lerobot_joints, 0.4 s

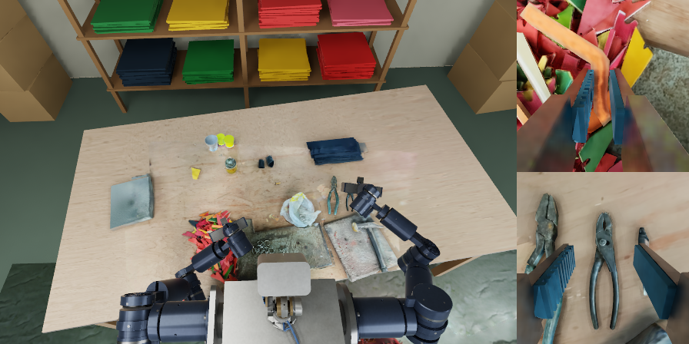R joints 150 -66 27 79 33 -79 -122, 601 -408 103, 53 -9 -84, -18 -98 -1, 43. L joints -107 -104 153 -103 18 121 -80, 416 209 73, 37 17 -91, 43 -90 1, 11. Camera -98 41 1363, 54 1 -84, -2 -100 -2
{"right_j1.pos": 150.1, "right_j2.pos": -66.0, "right_j3.pos": 27.2, "right_j4.pos": 79.2, "right_j5.pos": 33.5, "right_j6.pos": -79.3, "right_j7.pos": -122.3, "right_grip.pos": 47, "left_j1.pos": -106.8, "left_j2.pos": -104.0, "left_j3.pos": 153.4, "left_j4.pos": -103.1, "left_j5.pos": 17.6, "left_j6.pos": 121.3, "left_j7.pos": -80.1, "left_grip.pos": 12}

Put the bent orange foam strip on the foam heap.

{"right_j1.pos": 150.1, "right_j2.pos": -66.0, "right_j3.pos": 27.2, "right_j4.pos": 79.2, "right_j5.pos": 33.5, "right_j6.pos": -79.3, "right_j7.pos": -122.3, "right_grip.pos": 46, "left_j1.pos": -106.8, "left_j2.pos": -104.0, "left_j3.pos": 153.4, "left_j4.pos": -103.1, "left_j5.pos": 17.6, "left_j6.pos": 121.3, "left_j7.pos": -80.1, "left_grip.pos": 29}
